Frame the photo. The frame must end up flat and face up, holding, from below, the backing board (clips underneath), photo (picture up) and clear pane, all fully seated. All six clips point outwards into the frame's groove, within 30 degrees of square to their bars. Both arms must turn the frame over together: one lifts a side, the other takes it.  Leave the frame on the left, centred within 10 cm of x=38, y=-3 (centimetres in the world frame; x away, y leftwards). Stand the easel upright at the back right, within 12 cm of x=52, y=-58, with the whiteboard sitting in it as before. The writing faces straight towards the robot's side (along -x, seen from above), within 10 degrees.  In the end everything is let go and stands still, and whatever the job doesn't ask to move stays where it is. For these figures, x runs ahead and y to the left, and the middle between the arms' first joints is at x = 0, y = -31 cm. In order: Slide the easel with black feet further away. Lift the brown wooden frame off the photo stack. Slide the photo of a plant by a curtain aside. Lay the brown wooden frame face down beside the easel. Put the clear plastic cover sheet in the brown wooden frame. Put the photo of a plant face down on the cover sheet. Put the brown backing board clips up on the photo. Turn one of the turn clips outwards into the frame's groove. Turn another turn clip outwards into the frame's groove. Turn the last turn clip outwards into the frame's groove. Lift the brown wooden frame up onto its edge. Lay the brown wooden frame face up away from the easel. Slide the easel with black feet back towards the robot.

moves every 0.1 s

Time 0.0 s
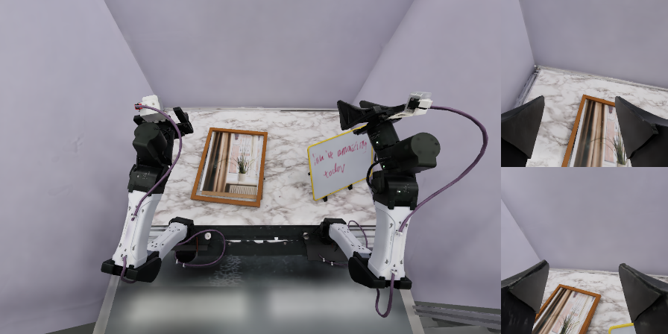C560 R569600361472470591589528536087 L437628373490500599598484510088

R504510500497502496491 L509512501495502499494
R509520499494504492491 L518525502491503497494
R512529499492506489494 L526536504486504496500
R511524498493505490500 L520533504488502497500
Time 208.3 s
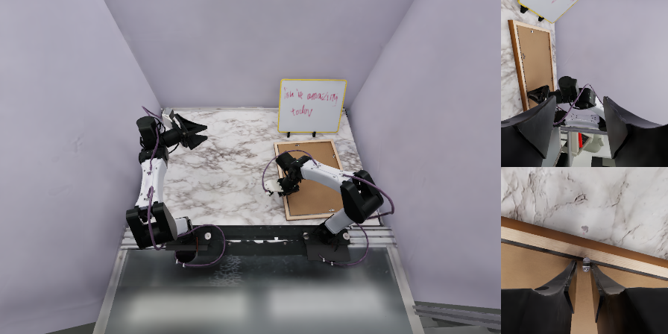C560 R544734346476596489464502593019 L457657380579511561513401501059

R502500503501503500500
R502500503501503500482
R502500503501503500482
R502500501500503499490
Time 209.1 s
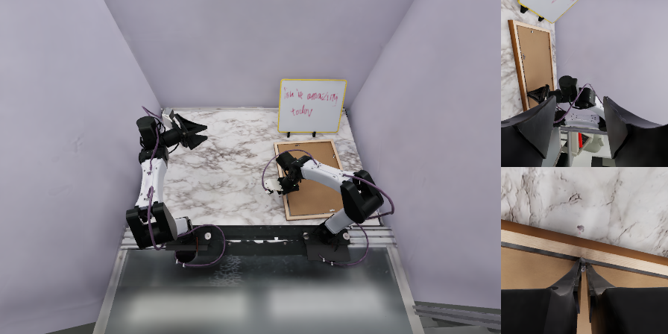C560 R544734347475596490467501594008 L457657380579511561513401501059

R502500499
R502500500
hold
R502500499501492499493
R503499498501484498493
R503499497501479498493
R503499496501475498493
R502499496501474497493
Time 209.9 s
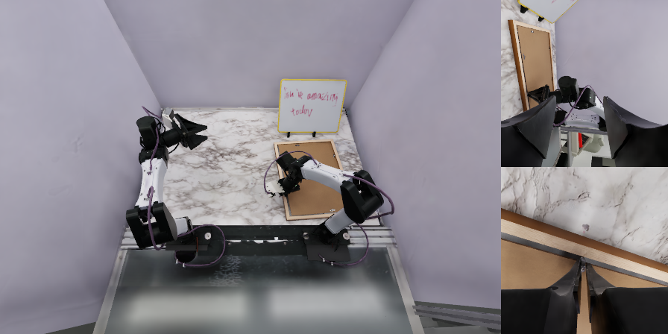C560 R545734346477597488454500589008 L457657380579511561513401501059

R501500497501474497493
R501499497501474497493
R502499498502474497493
R500498498502474497493
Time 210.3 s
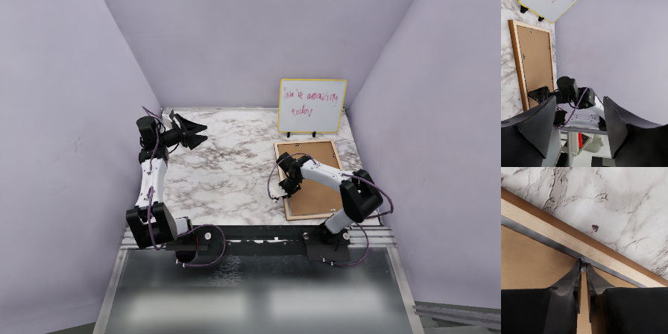C560 R546735346480597484438500578008 L457657380579511561513401501059

R500498499503474497493
R499499500503477497493
R498501501503480498493
R498503500502485498493
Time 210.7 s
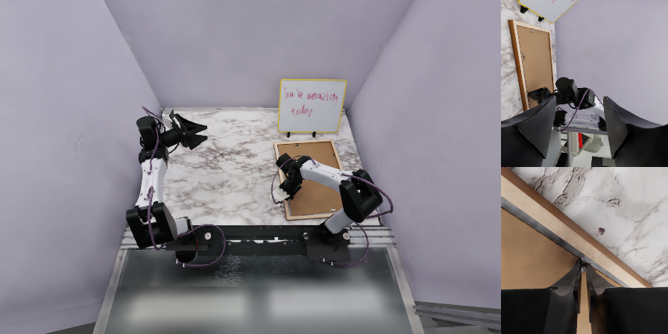C560 R546735345484597483426500567008 L457657380579511561513401501059

R499506500501488498493
R498506500501491498493
R497504500501493499493
R496502500501494499493
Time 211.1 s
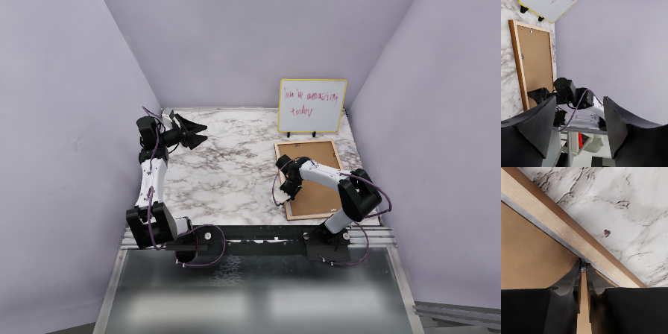C560 R547736345486597482423501564008 L457657380579511561513401501059

R495501500501495500493
R495501500501495500493
R495501500501495500493
R495501500500495500493
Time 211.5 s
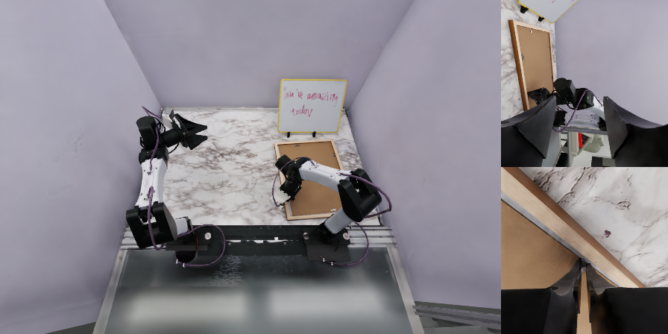C560 R547737345487598483422501563008 L457657380579511561513401501059

R495501500500496500493
R496501501
R496500501
R496500501
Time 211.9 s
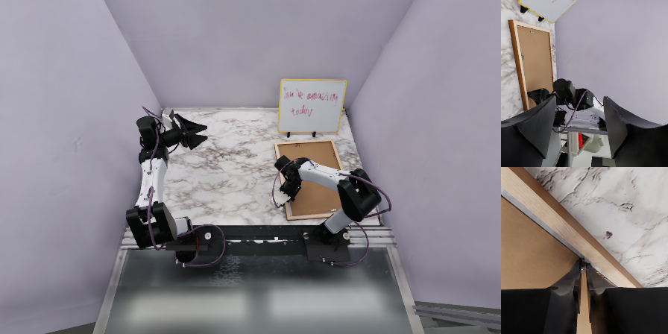C560 R547737345489598483420502560008 L457657380579511561513401501059

R496500501
R496500501
R496500501
R495500502499508502493
R494500503499515503493
R493500504499520503493
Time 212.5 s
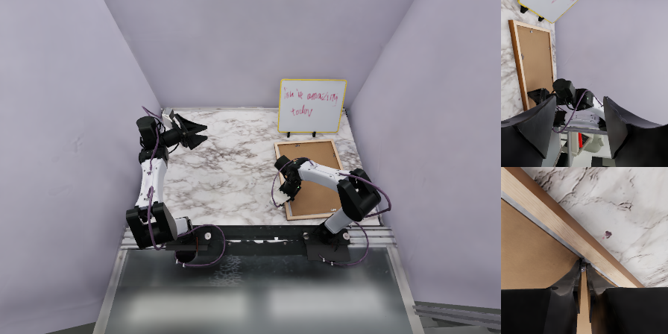C560 R547737345489598483423502563008 L457657380579511561513401501059

R493500504498522503493
R493499504498523504493
R494499503497524504493
R494499504498525504493
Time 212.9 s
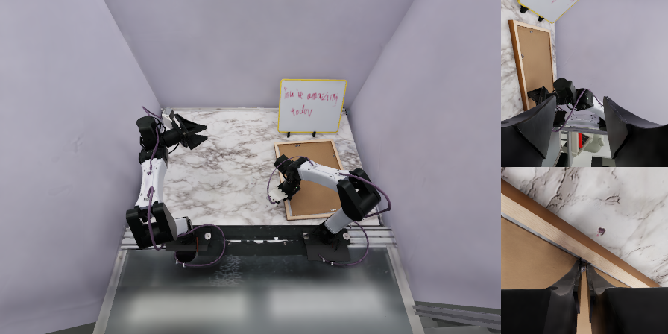C560 R547737345486598485434502575008 L457657380579511561513401501059

R494499504497525505493
R493499503497525505493
R493499503497525506493
R493499503498525506493
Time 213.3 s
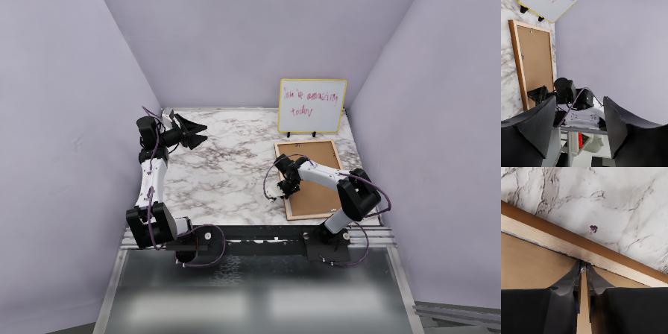C560 R546737346484598488448502586008 L457657380579511561513401501059

R493499504498526507493
R493499504498526507493
R494499504498526508493
R494499504498525508493
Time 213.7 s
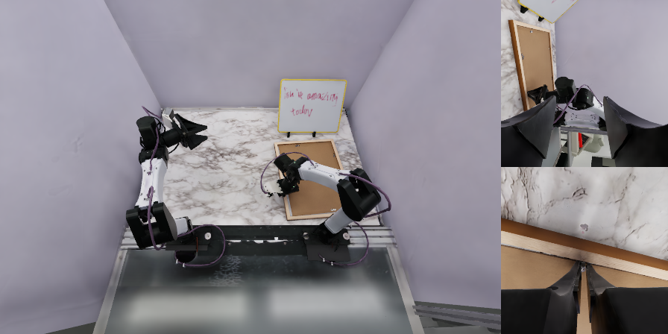C560 R546737347481598491465502594008 L457657380579511561513401501059

R494499504499525508493
R495499503499523508493
R496499503499522509493
R496499502499517508493
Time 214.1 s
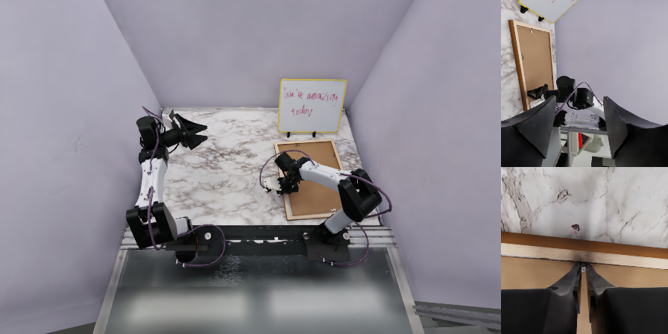C560 R545737348479598495481501598008 L457657380579511561513401501059

R496499501499512507493
R496499500499509506493
R496499500499507506493
R496499500499507506493
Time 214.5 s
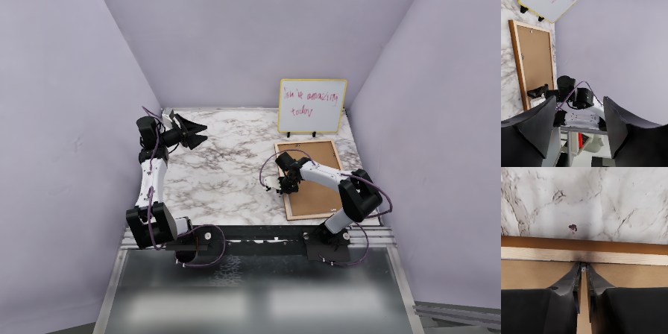C560 R545737348478597496486501599008 L457657380579511561513401501059

R496499500499506506493
R496499500499505506493
R496499500499503505493
R496500499499502504493
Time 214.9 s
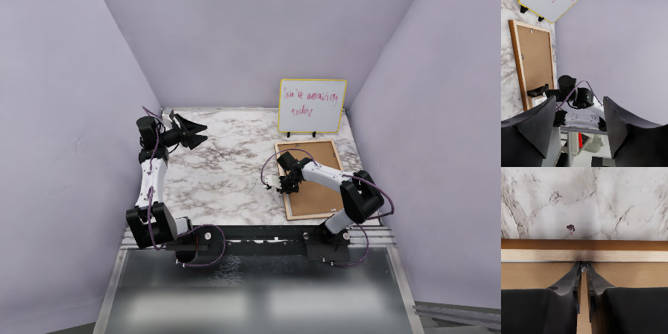C560 R545737348475597497491501600008 L457657380579511561513401501059

R496500499
R496500499
R497500499
R497500499
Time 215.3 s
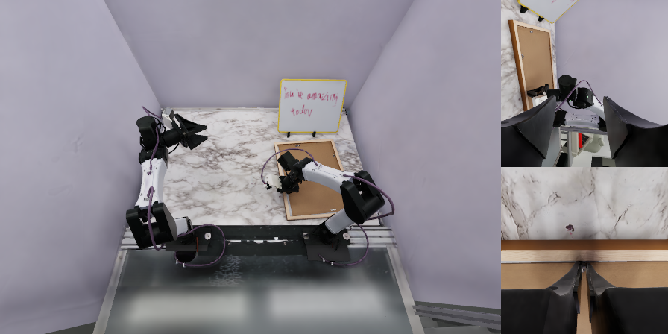C560 R545737348474596497492501600008 L457657380579511561513401501059

R497500499
R497500499
R496500499
R494499499
R493499499
R492499499
R493499500
R493499500
R493499500
R494499499
R494499499
R494499499
R494499499
R494499499
R494499499
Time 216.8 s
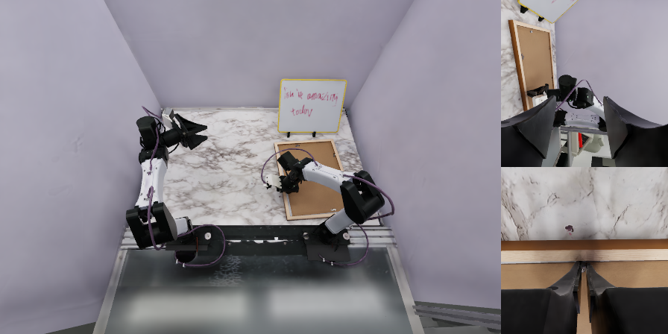C560 R545737348473596498493501600008 L457657380579511561513401501059

R494499500
R494499500
R494499500
R495499500
R495499500
